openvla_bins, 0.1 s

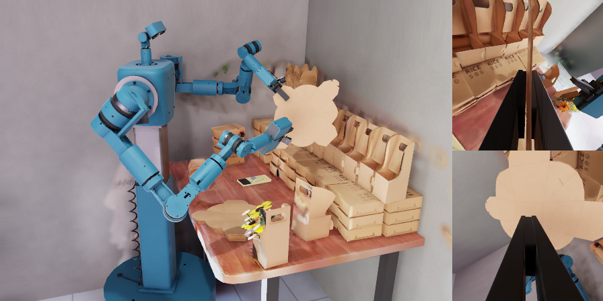R 248 -86 1694, 63 -28 72, -41 67 62, 0. L 258 -228 1856, 62 72 -31, -36 -10 -93, 2. Camera 896, 0 -94 -34

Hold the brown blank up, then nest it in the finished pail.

127 127 128 128 128 128 0 128 128 128 130 130 127 0
